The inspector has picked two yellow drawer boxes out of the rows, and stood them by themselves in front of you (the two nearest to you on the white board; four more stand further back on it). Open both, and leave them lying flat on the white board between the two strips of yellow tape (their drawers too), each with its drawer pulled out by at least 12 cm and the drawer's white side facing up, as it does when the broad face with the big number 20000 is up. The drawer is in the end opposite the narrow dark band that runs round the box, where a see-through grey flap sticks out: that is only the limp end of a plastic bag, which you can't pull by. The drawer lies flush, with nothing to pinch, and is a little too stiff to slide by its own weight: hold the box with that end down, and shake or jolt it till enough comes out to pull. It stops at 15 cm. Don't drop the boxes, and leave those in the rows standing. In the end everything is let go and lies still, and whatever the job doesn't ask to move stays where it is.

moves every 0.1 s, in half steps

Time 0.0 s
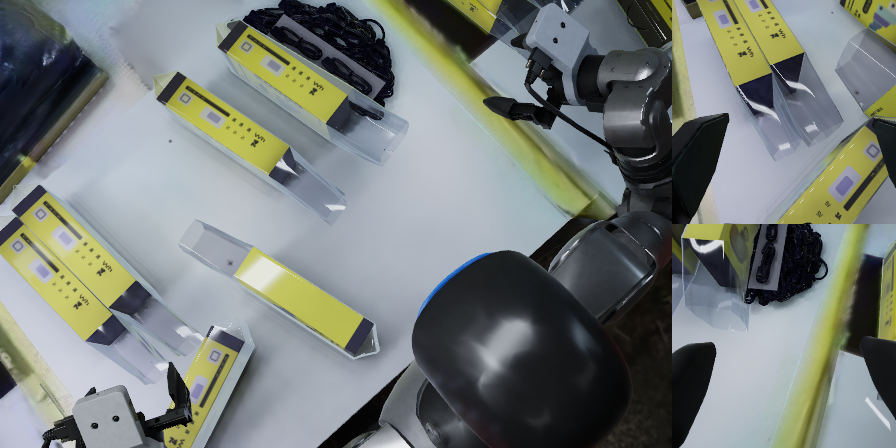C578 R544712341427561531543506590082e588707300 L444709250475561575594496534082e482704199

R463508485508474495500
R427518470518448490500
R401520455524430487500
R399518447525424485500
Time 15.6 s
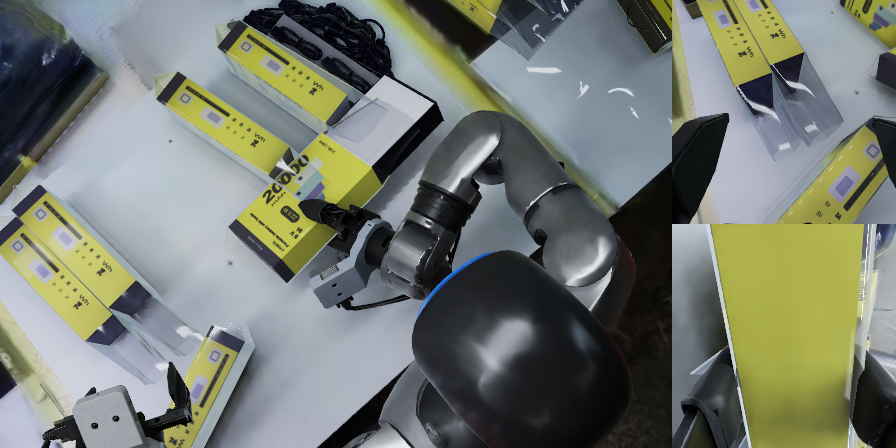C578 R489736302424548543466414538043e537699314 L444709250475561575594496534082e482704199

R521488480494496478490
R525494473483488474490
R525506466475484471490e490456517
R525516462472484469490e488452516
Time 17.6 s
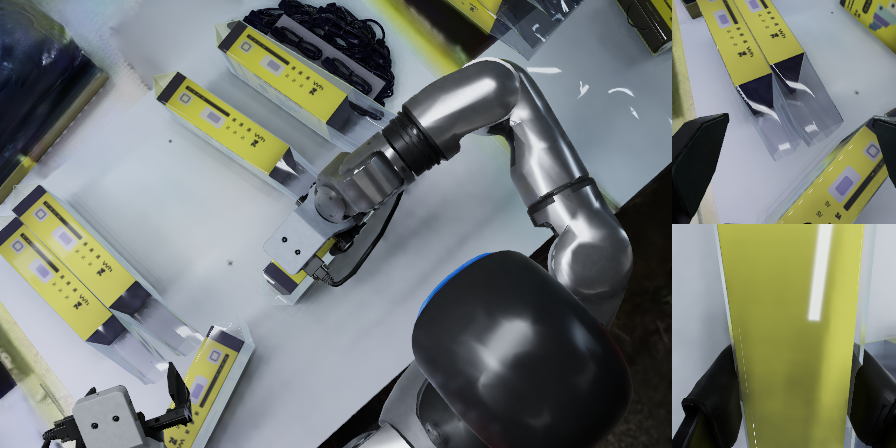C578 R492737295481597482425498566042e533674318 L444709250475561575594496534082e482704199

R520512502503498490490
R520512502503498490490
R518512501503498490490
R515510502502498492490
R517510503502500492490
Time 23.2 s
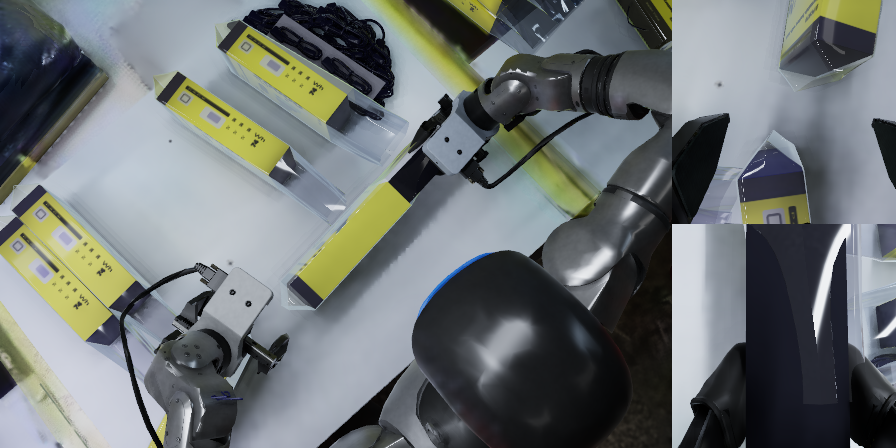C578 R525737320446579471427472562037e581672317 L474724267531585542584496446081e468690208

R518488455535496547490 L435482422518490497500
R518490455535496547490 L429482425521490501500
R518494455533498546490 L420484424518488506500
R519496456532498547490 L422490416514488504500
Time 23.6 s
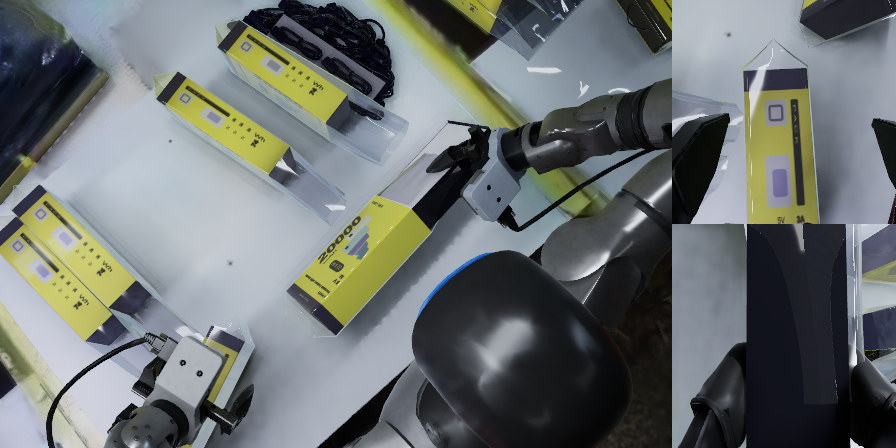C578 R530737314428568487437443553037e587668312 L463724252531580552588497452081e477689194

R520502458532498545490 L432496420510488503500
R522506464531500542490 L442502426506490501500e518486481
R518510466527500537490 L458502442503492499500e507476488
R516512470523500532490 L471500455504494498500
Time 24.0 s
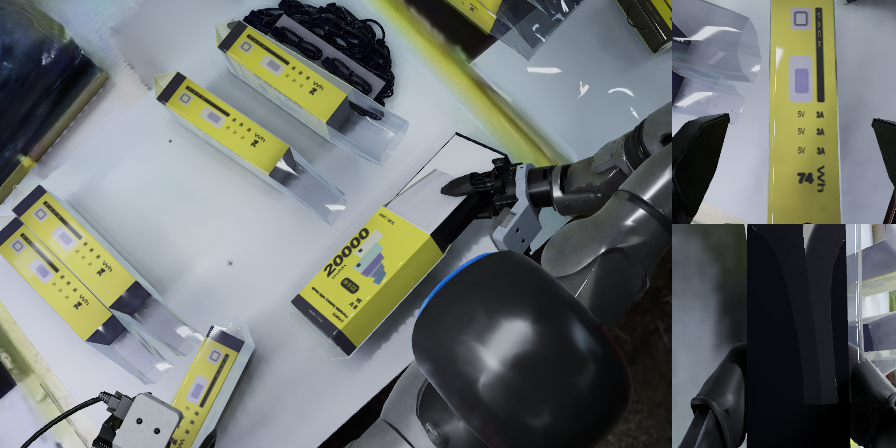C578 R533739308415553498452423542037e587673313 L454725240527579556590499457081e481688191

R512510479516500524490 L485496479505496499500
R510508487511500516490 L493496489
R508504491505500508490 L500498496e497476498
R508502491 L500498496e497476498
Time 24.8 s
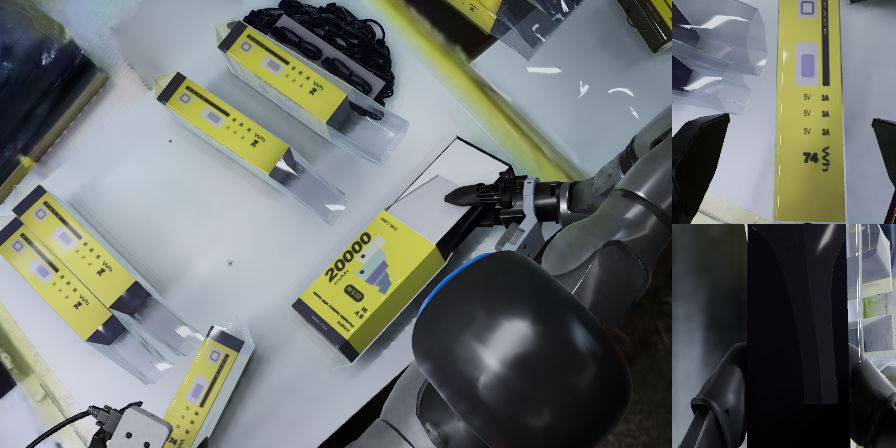C578 R534741307411545502459416536037e586678314 L453724238526577558591500458081e481686191

R505500491
R504500493
R502500492
R501500494
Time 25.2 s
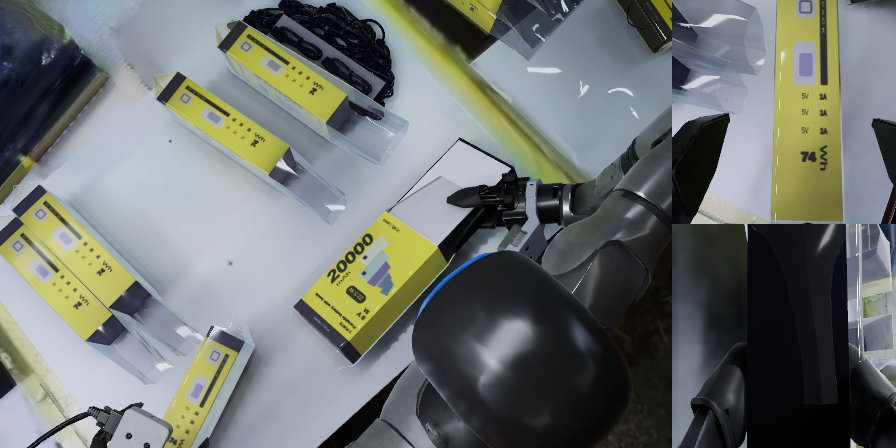C578 R535741307411545502459416536037e586678314 L453724238527577557591500458081e481685191

hold
hold
hold
hold
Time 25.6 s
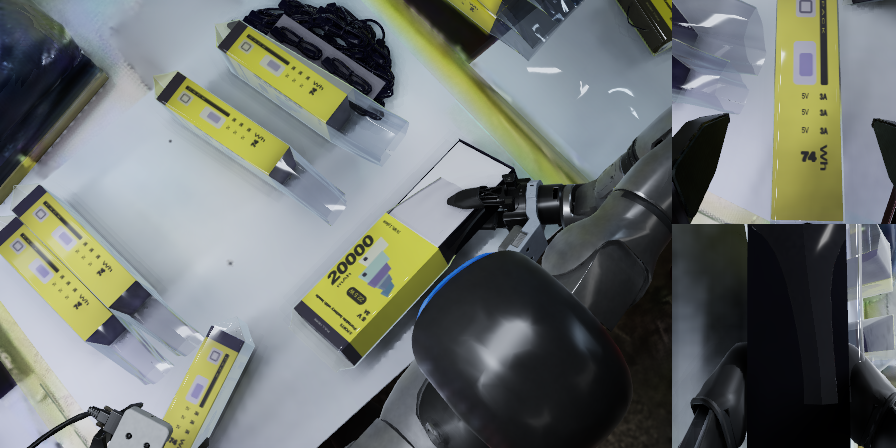C578 R535741306411545502459416536037e586678314 L453724238527577557591500458081e481686191

hold
R504500498500500500540 L503530502
R506502494500500500540 L508562502497500501500
R518506485498500499540 L509572501495502501500
R530510481499500497520 L509568496492502502500
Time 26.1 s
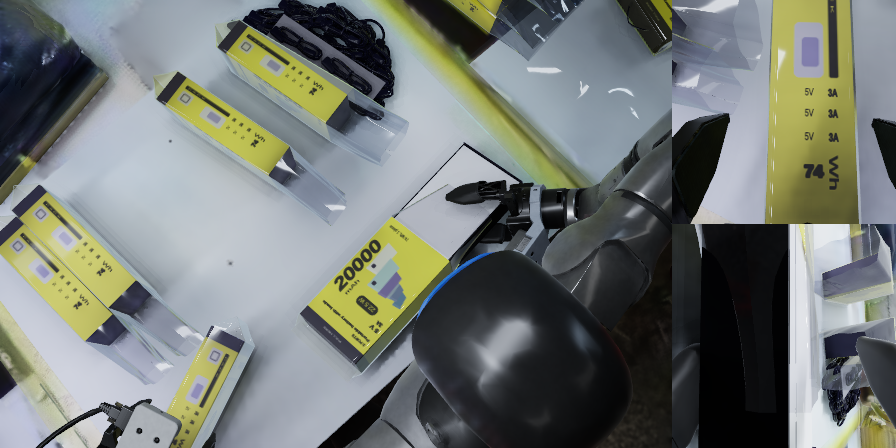C578 R537741304410545500459417538079e587678314 L454732239527578557591500458081e481688191

R532510477495500492505 L507550497493502500491
R528510480492500486500 L507540497495500501491e497504505
R520510486486500480500 L504524498497500501460e496496502
R515512490480500474500 L504512498497502501460
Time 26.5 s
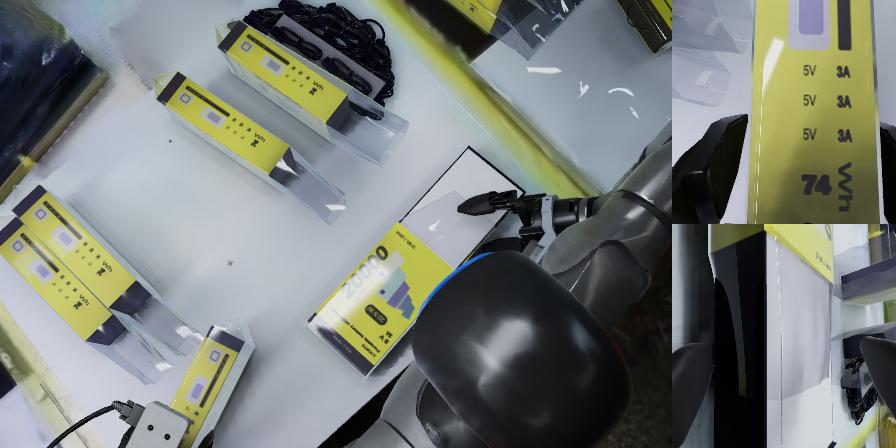C578 R541742300414551496452423542082e588676313 L454738238526580555591499458051e480689192

R509512496478502475500 L502502501501500498460
R511516497479502473500 L499500502500500500460
R513512494485502479500 L501500503500500500460
R517510491490502485500 L501500503500500500460
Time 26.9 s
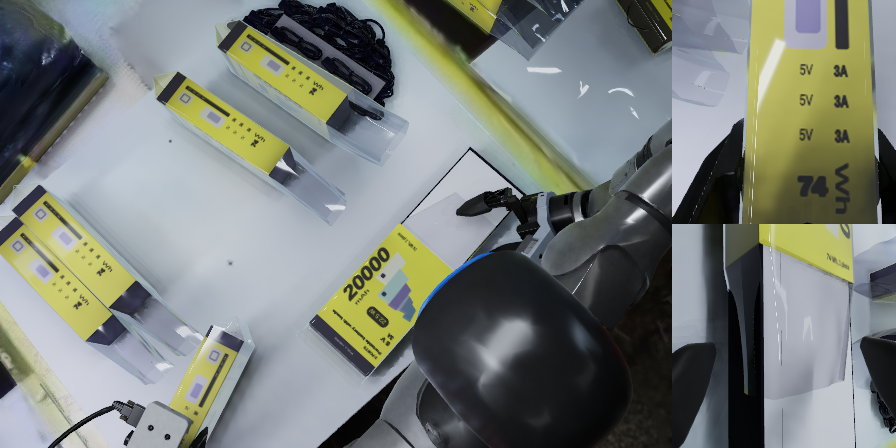C578 R542743299421560490444434550082e588671311 L454738238526579555591499458041e480689192

R526470504496502491500
R534432518497502493500
R533410538
R521412543
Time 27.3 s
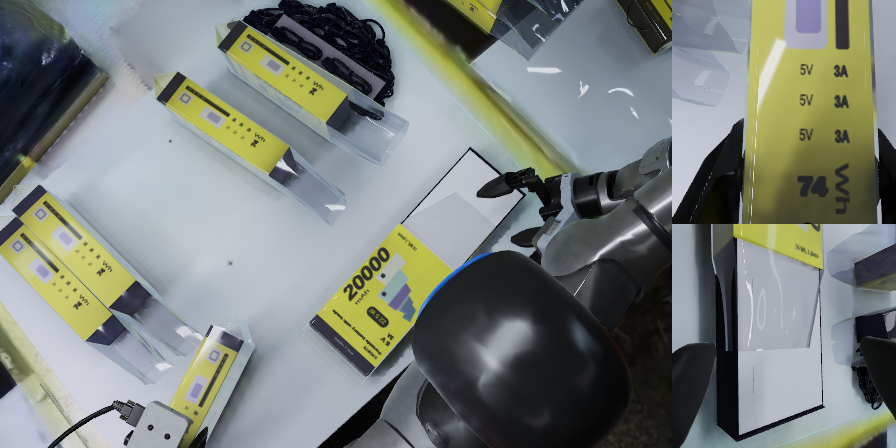C578 R547731303423563491442436551082e590660305 L454738238526580555591499458041e480689192

R514432550
R511446556
R504470540e486486503
R501486529
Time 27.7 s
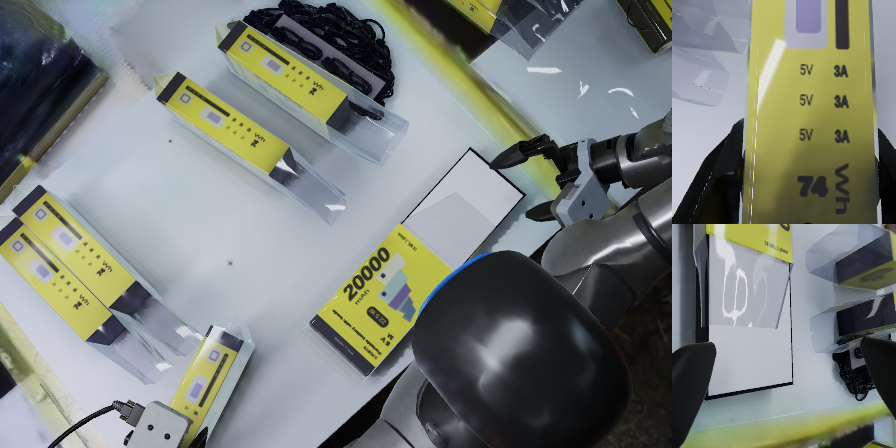C578 R549723308423562486441439553082e589654301 L454738238526580555591499458041e480689192

R497494521507504500500
R498496520509504501500
R501500517508504498500
R502500515507504497500
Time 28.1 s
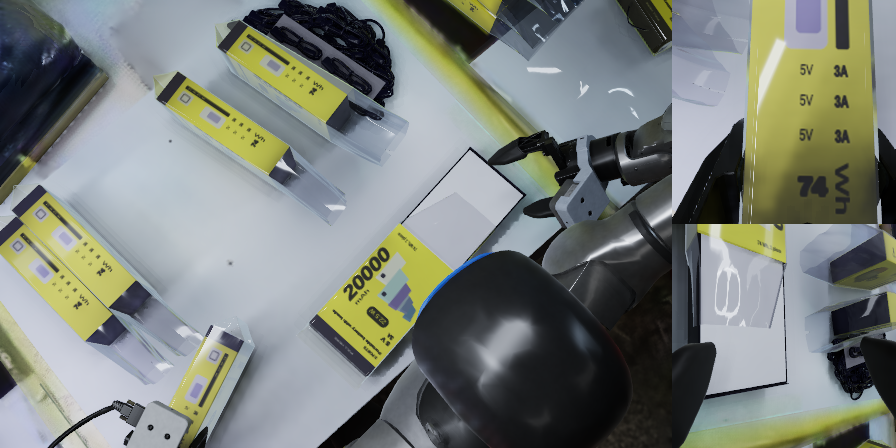C578 R548723310422561488442437552082e588654302 L454738238526580555591499458041e480689192

R503502511
R502500508
R502500504
hold
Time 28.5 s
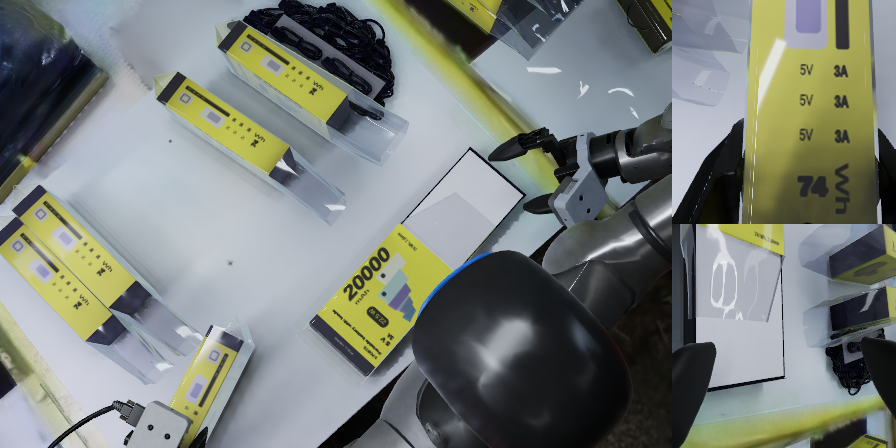C578 R548723311422562489442437552082e588654302 L454738238526580555591499458042e480689192

hold
hold
hold
R500500500 L508478530517498499490
L515456558534496497490
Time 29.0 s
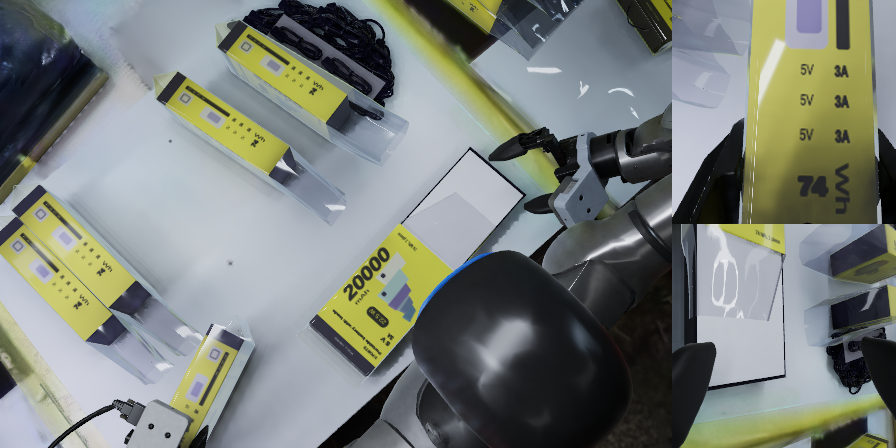C578 R548723311423562490442437552082e588654302 L455738240527578557591499459041e480690192

L520432584550494495490
L515418593555494498490
L514410594553492497490
L514402594555492498490
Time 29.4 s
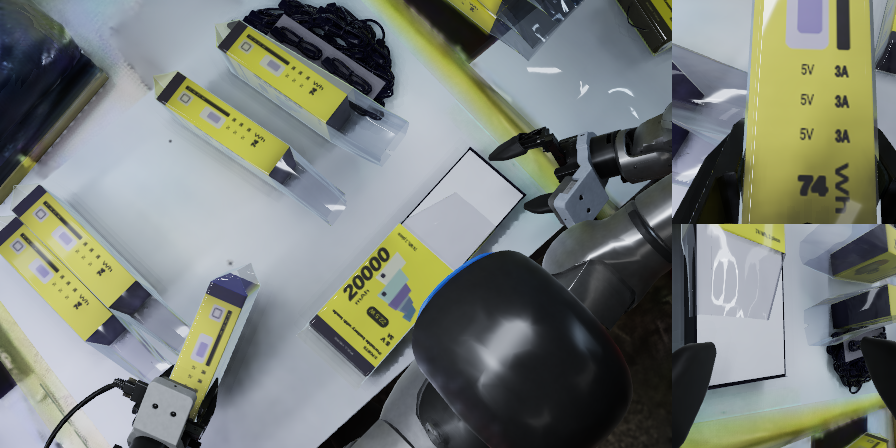C578 R548723311423563490442437552082e588654302 L458727254525558577593506465041e482693192

L515394593556494496490
L517390592556494496490
L520384587554494495490
L522382583554494495490
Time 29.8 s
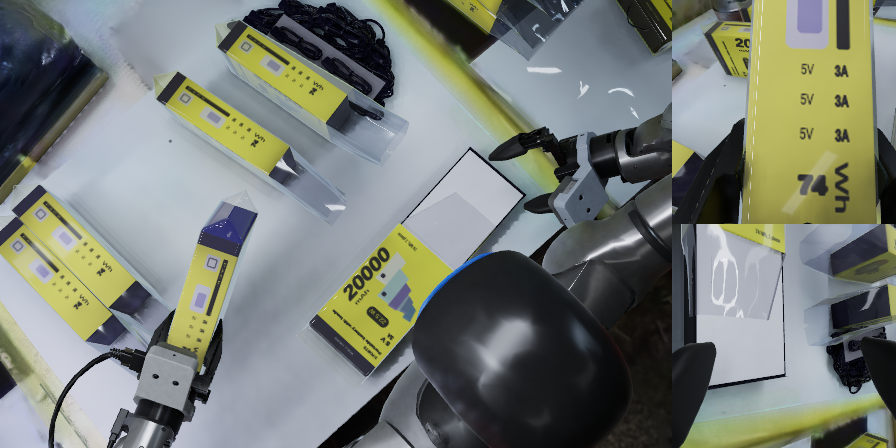C578 R548723311423563490442437552082e588654302 L461711270522533592595512472041e481696195

L523376579554494495490
L525374575555494493490
L529374569553494492490e482536545
L530372562553494492490e479536555
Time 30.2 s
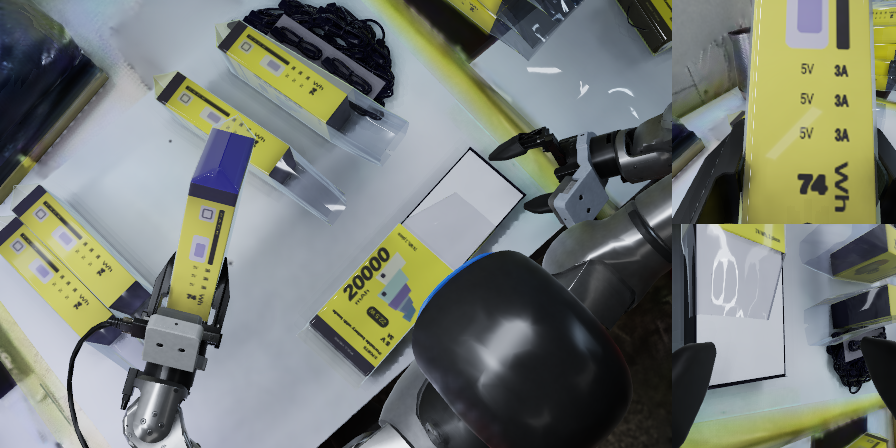C578 R548723311423563490442437552082e588654302 L464691283518503598597515482041e477701202

L533370554551494493490
L536372549548494494490
L537368543549494492490
L537366539550494490490
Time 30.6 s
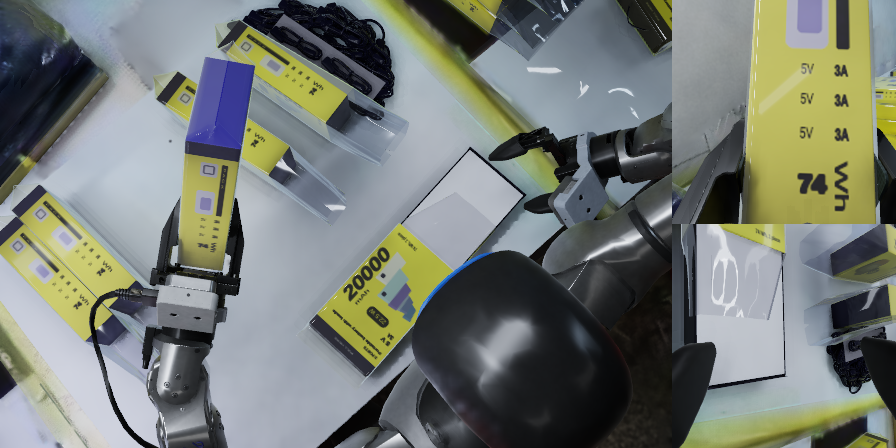C578 R548723311423563490442437552082e588654302 L469670292512476596598515491041e472704213

L536366533550492490490
L538368530547492491490
L526508515532496493490
L514648504517500499490e617608479
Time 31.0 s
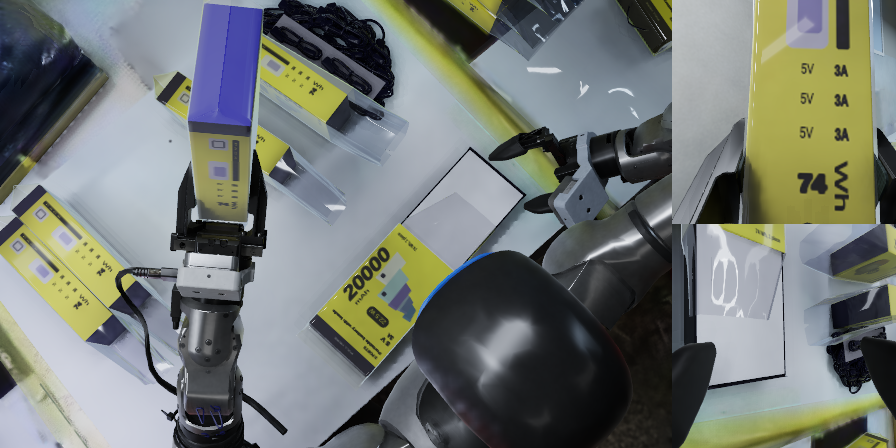C578 R548723311423563490442437552082e588654302 L473662297506456590600507496041e470706226

L504554498507496504490e552556499
L515354495513498517490
L532396486518506520490
L517594482511504502490
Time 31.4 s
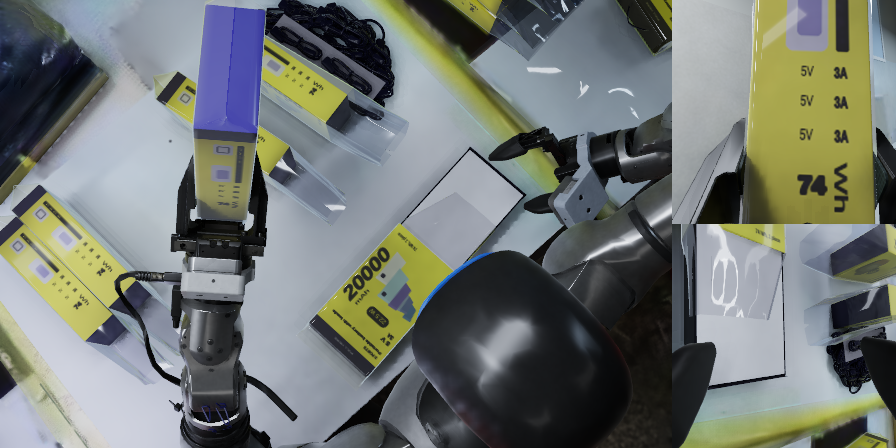C578 R548723311423563490442437552082e588654302 L474661297507453588599510497041e471708229

L503562499
L511362497509498512490e436440580
L533392485521508520490e473486549
L517600482511504502490
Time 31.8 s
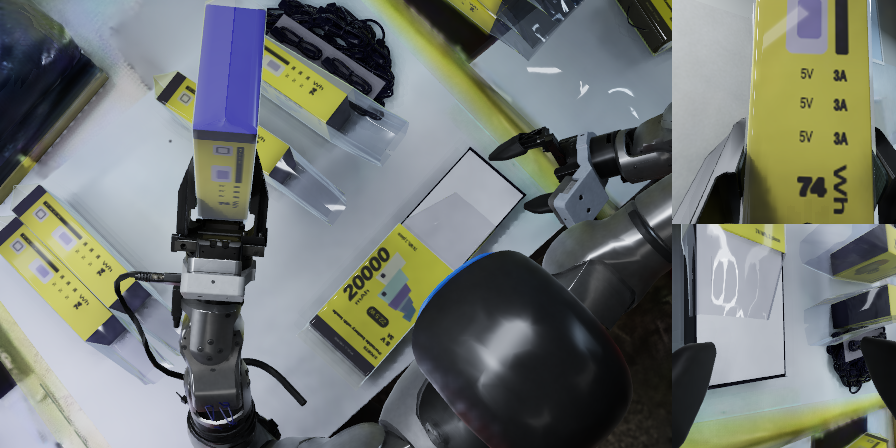C578 R548723311423563490442437552082e588654302 L474661297507453588600509497041e474711231

L500568500
L514360497510498515490
L532394489518506520490
L500500500500500500490
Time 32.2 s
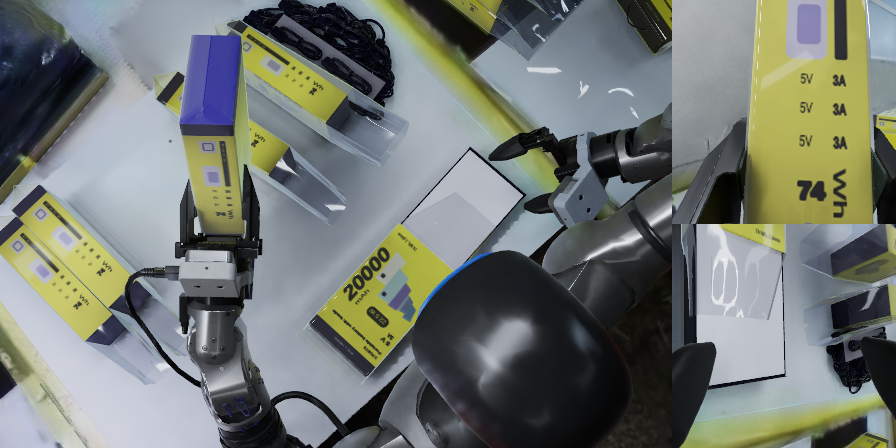C578 R548723311423563490442437552082e588654302 L470673299502462592600506500041e483718225

L500500500500500500490
L486558512482496491490
L504496509497500505490
L514468499512504507490
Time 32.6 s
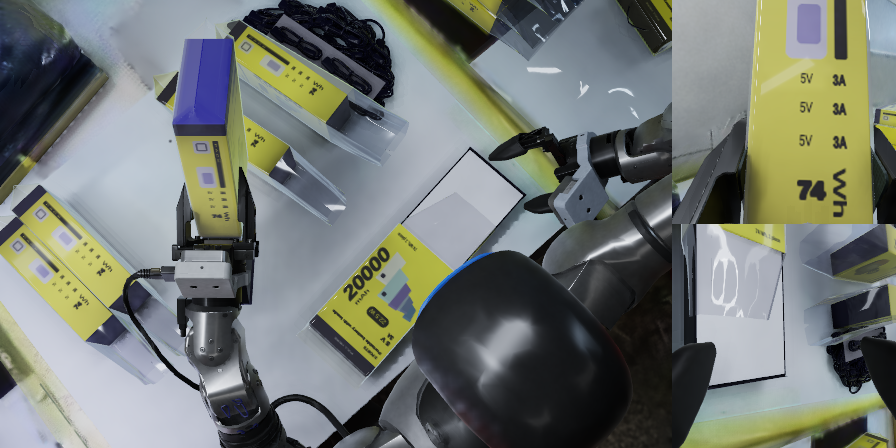C578 R548723311423563490442437552082e588654302 L468680300498470595600501502041e484718224

L512476500509504505490
L513476498509504505490
L513478498509502505490
L511482497509502505490
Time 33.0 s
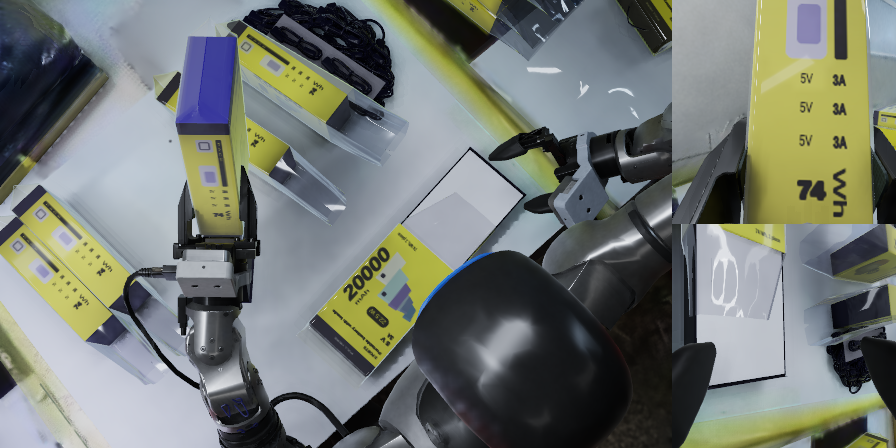C578 R548723311423563490442437552082e588654302 L469678300499468595600503501041e483718225

L508486498507502504490
L503492499
hold
hold
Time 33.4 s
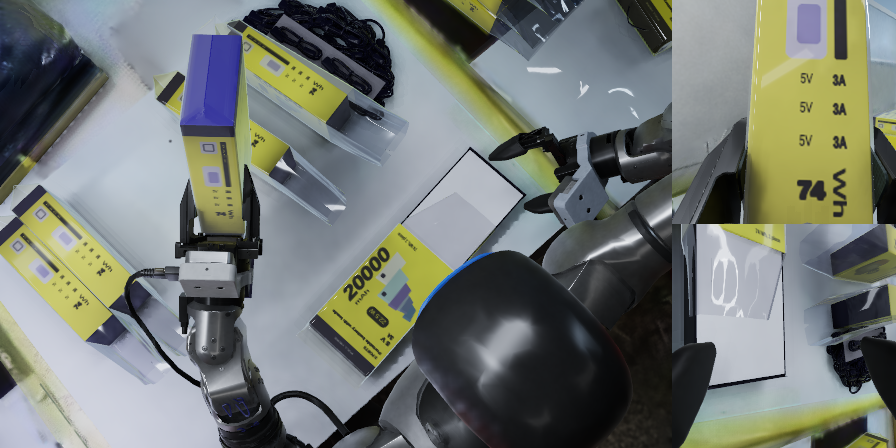C578 R548723311423563490442437552082e588654302 L470677300501466594600504501041e483718224

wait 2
L504520481492498514490
L508540463484496527490
L509552450477494538490
L508544447478494541490
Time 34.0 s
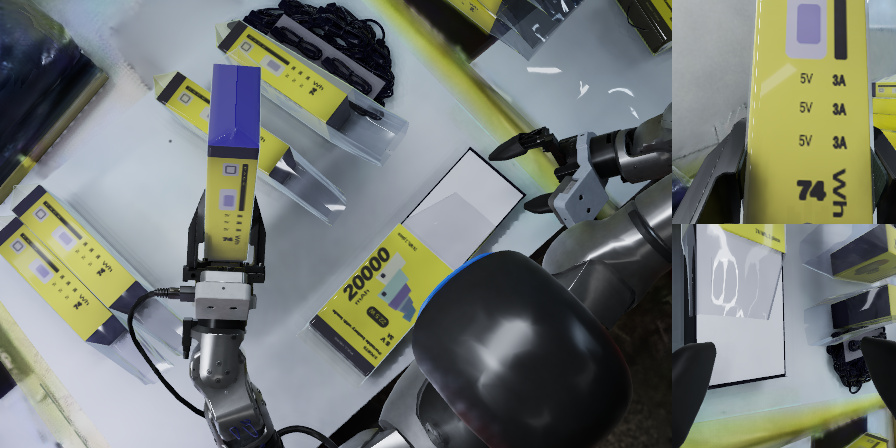C578 R548723311423563490442437552082e588654302 L471685294504477597598518501041e485717215

L508540447480494542490
L506542448477494542490
L505540449477494542490
L503540453477494542490
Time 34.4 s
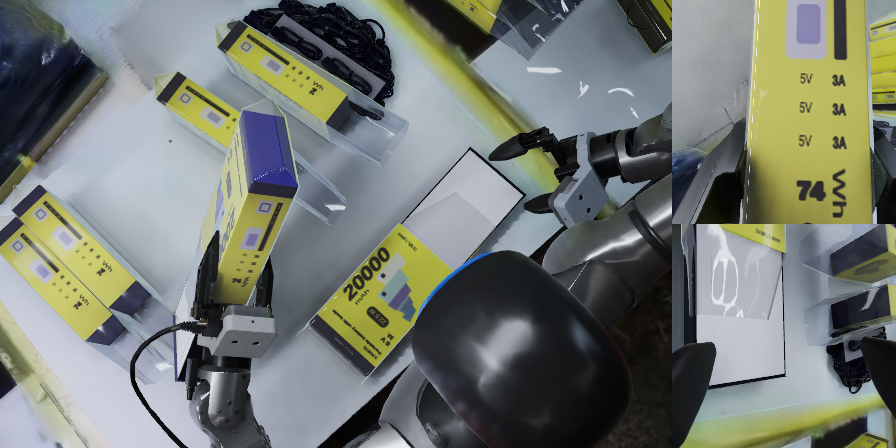C578 R548723311423563490442437552082e588654302 L473693285506492600591540498041e489713204

L500540458477494542490
L493544461474492543490
L487548467473492542490
L482554471474492540490
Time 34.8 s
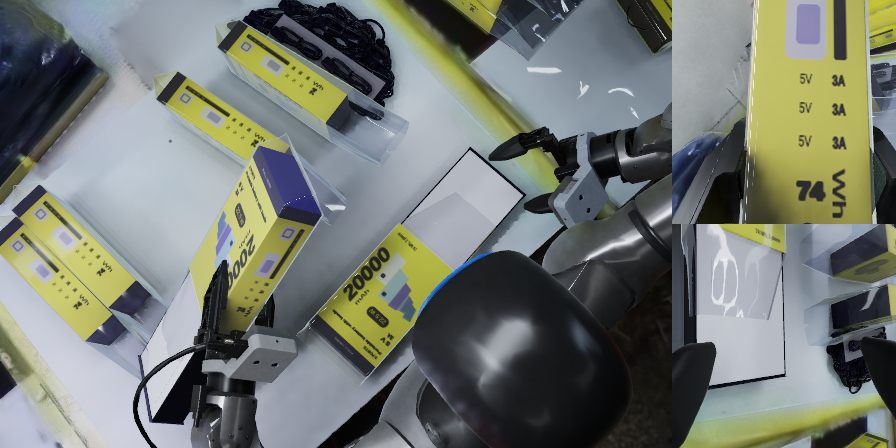C578 R548723311423563490442437552082e588654302 L473700279504508600580560492041e493709197

L479560473472492539490
L474570473469490540490
L473576475467490539490
L471582478469492537490
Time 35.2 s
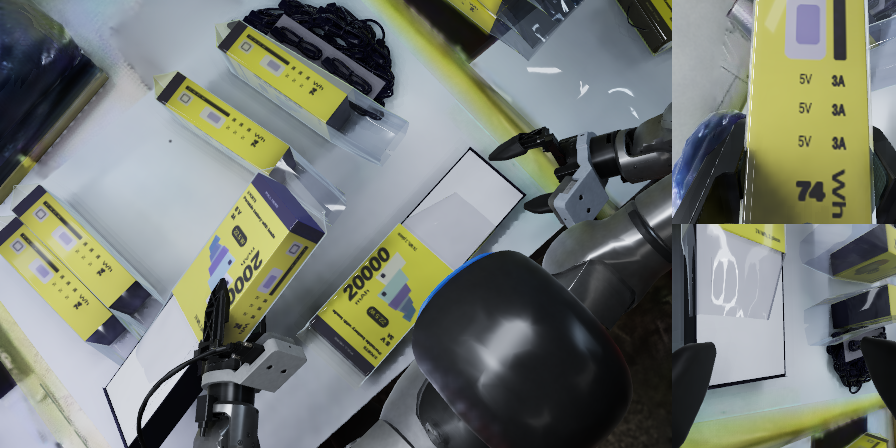C578 R548723311423563490442437552082e588654302 L471711275497524597564575483041e494707194

L471590483469492537490
L472596485469494537490
L477600496470494531490
L481602505475496527490
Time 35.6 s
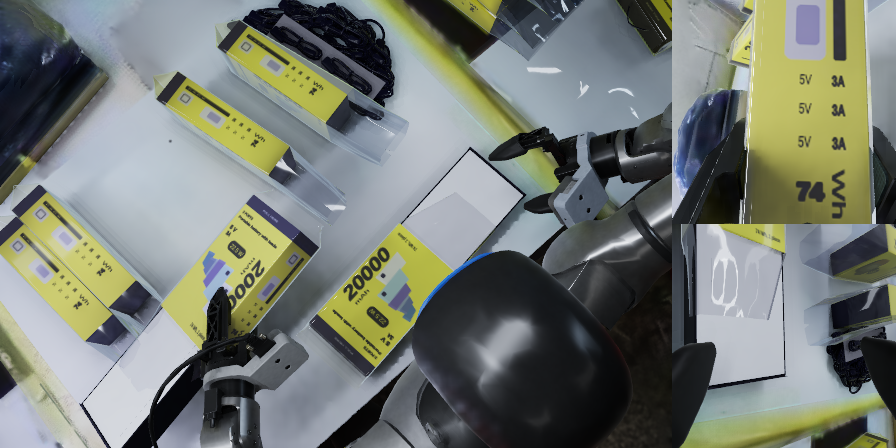C578 R548723311423563490442437552082e588654302 L467726275489538592548583471041e494708195

L488588509484496516490
L492576505489496507490
L496556500493496503490
L494542499496494502490
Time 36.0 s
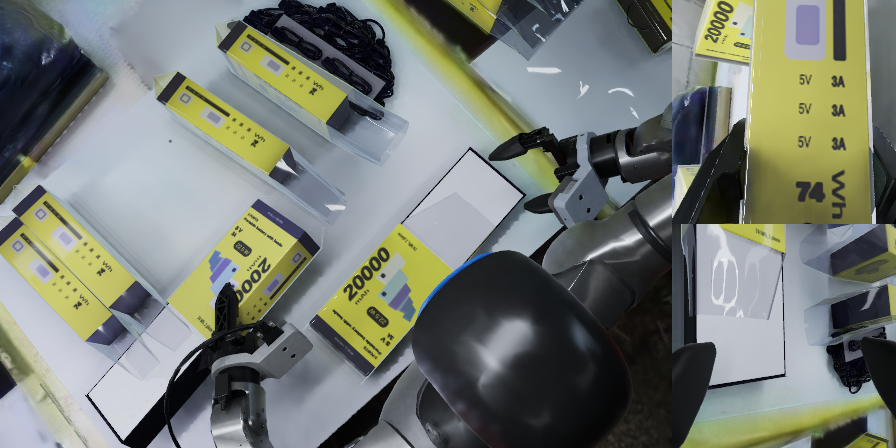C578 R548723311423563490442437552082e588654302 L467738277488543590544583466041e494711198

L493526496497494501490
L491512495
L491506492
L491502492
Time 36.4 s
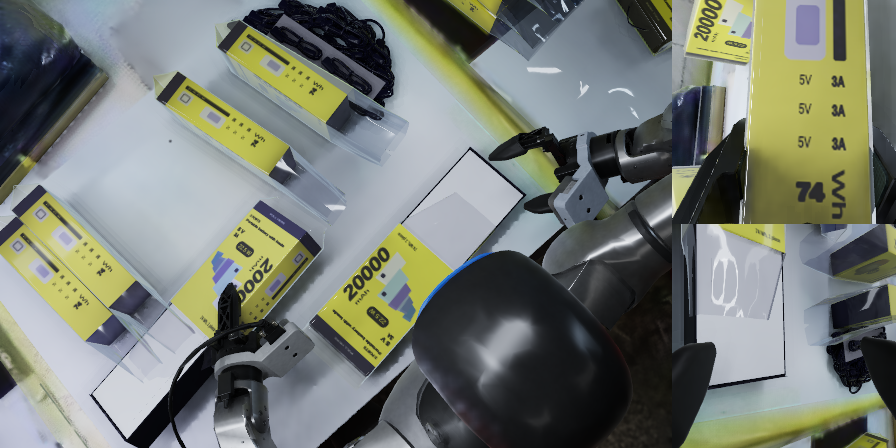C578 R548723311423563490442437552082e588654302 L468740277488543589544583466041e494712199

L491502492
L491502492
L490502494
L493502496
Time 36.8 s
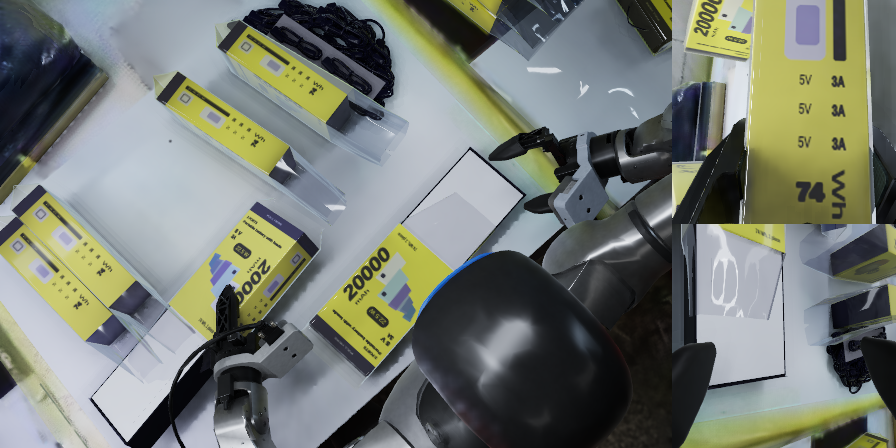C578 R548723311423563490442437552082e588654302 L467740277486543589545583467041e494712199

L495502497
L497500498
hold
hold
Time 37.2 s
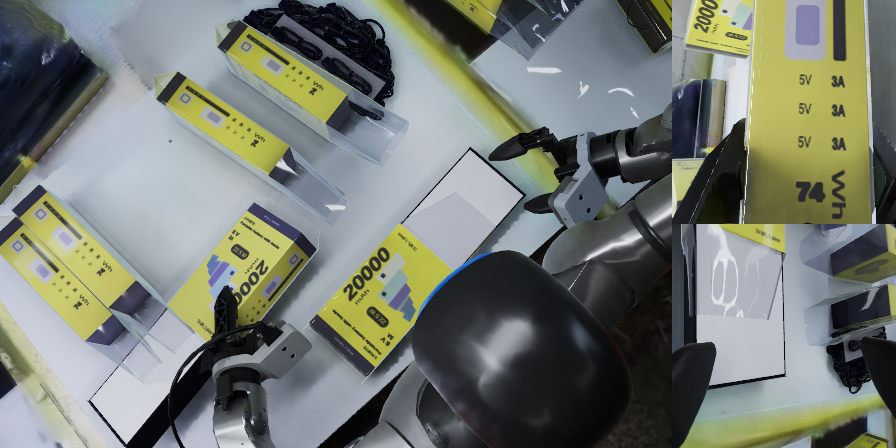C578 R548723311423563490442437552082e588654302 L466740276485543589545583467041e494712199

hold
hold
hold
L504502498500500500540
L509506493500500500540
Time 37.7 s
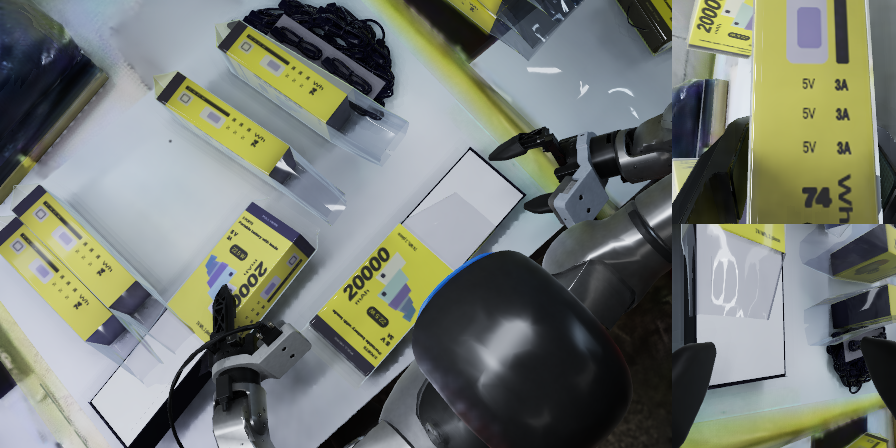C578 R548723311423563490442437552082e588654302 L466739276485542589544584468056e494711198

L522512483498500499536
L533520476496500495516
L538516476493500489500
L537514480490502485500
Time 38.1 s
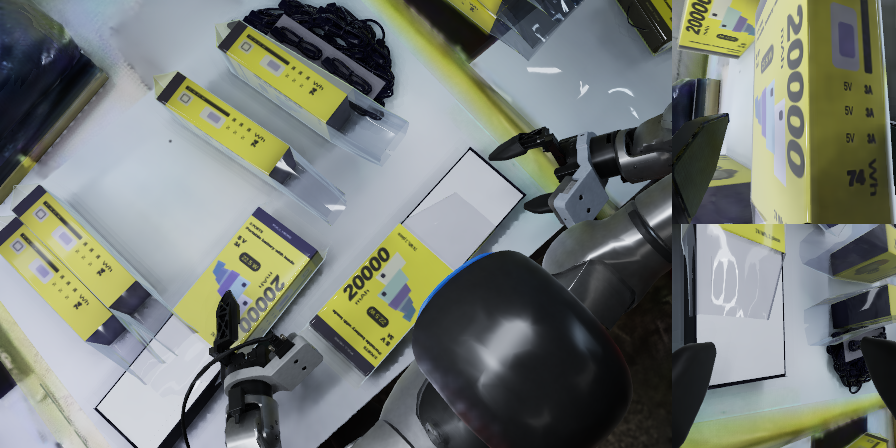C578 R548723311423563490442437552082e588654302 L471741272486545588545582465082e497710196

L529514487484502476500
L520514491481500470500
L513514494479498469500
L512518491479498469500
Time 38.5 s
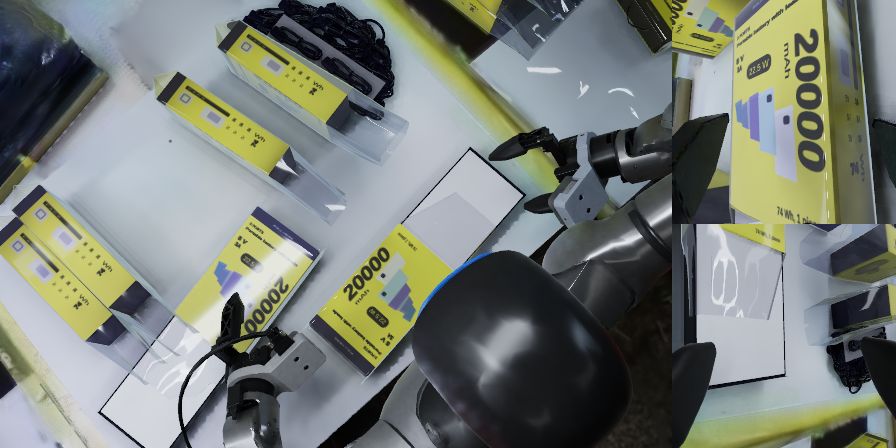C578 R548723311423563490442437552082e588654302 L473742272493555583555572458082e496709195

L516516489484498476500
L521516485488498481500
L516480470491500488500
L506448455494502490500
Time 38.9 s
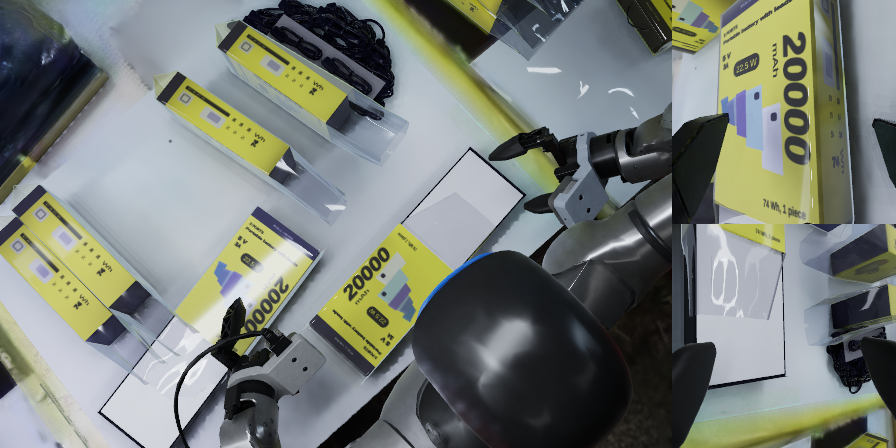C578 R548723311423563490442437552082e588654302 L474741268497560580560565453082e496707194

L489430440497506493500
L477434433500510496500
L467448427500514496500
L459458424503514495500
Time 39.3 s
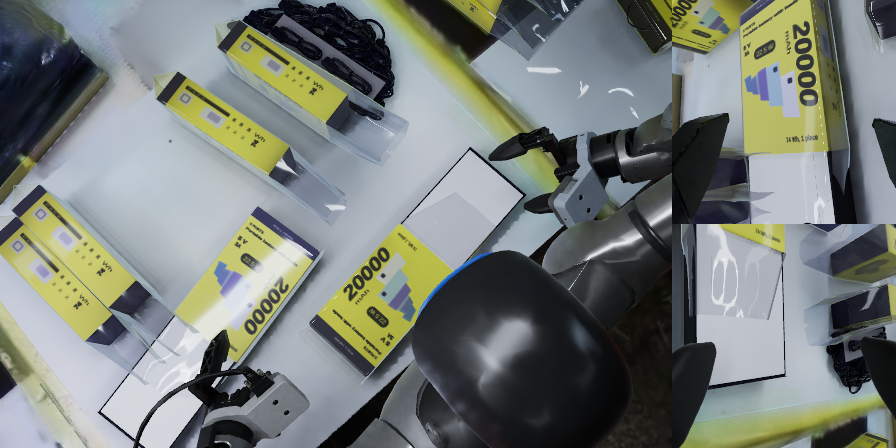C578 R548723311423563490442437552082e588654302 L471730257504561579556564448082e495696187

L461468432503512495500
L466476440502508497500
L479488462
L490498478
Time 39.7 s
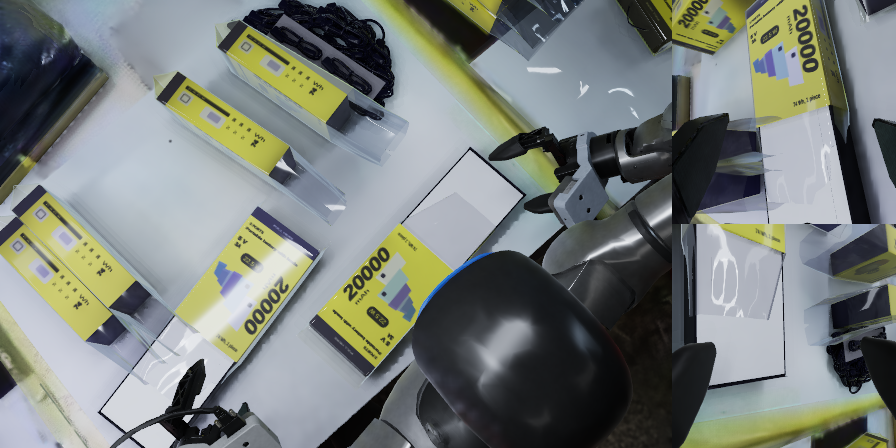C578 R548723311423563490442437552082e588654302 L466726249509559580552565445082e493692185

L496504488499496495500
L497506489497496493500
L497506489496496495500
L499506490496496495500
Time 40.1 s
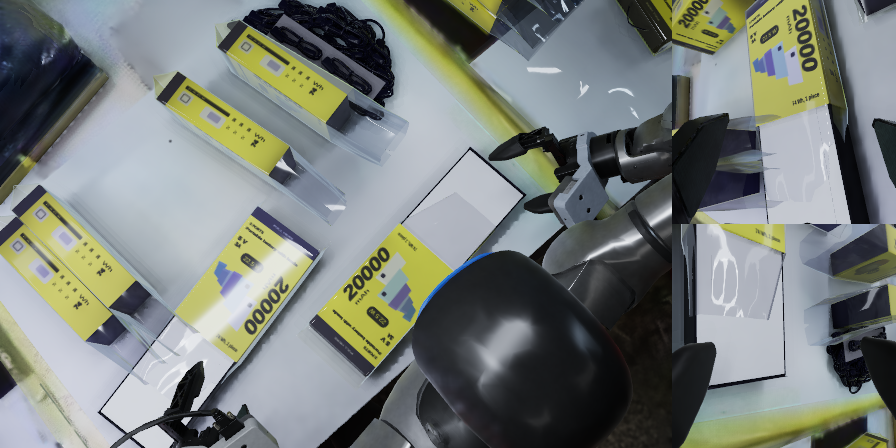C578 R548723311423563490442437552082e588654302 L466726249509560580553565445082e493691185

L498506492
L498504496
hold
hold
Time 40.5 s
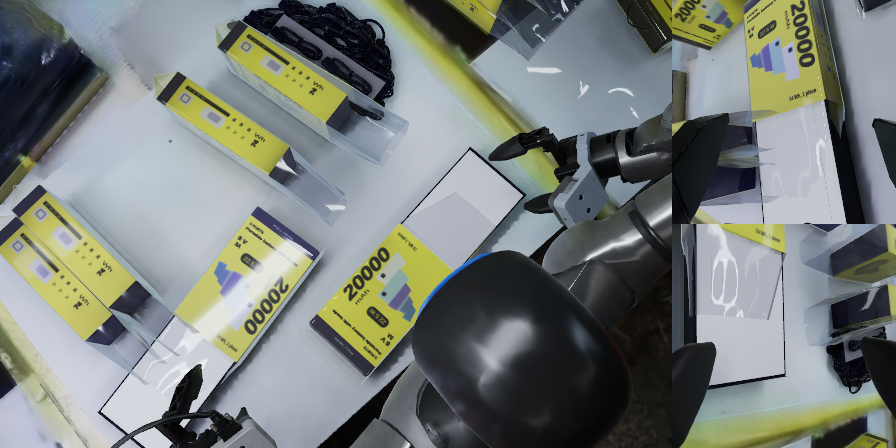C578 R548723311423563490442437552082e588654302 L465726248509560579555564445082e493691185

hold
hold
hold
hold
